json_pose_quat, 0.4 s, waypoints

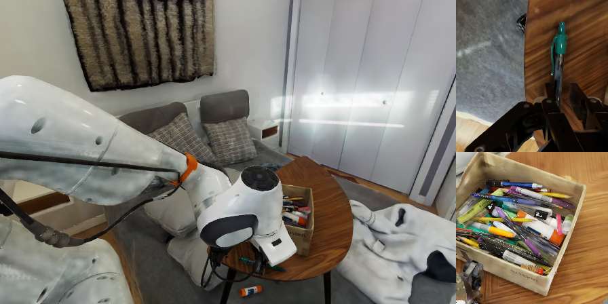R 342 -162 16, 23 6 -97, 93 28 24, 18. Camera -57 -338 581, 72 52 -45, 57 -82 -2
{"arm": {"position": [0.342, -0.162, 0.016], "rotation": [0.076, 0.595, 0.795, 0.094], "gripper": 0.018}}

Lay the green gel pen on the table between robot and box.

{"arm": {"position": [0.331, -0.165, 0.085], "rotation": [0.068, 0.594, 0.797, 0.090], "gripper": 0.053}}
